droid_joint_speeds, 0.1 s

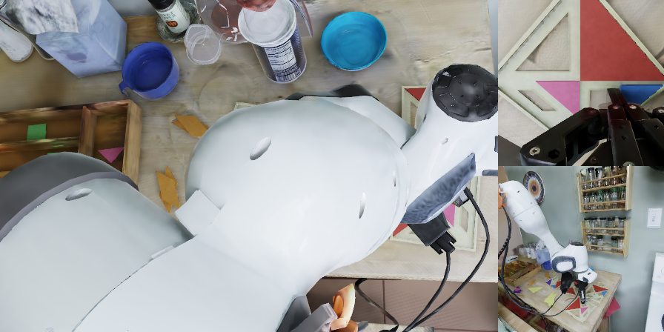R joints -32 14 -5 -142 5 156 9, 372 -295 17, 0 0 -100, 78 62 0, 0. Camera 144 -205 856, 28 24 -93, 7 -97 -23

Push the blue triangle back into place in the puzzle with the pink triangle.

[-0.01, 0.00, -0.01, 0.03, 0.00, -0.03, -0.02, 1.00]
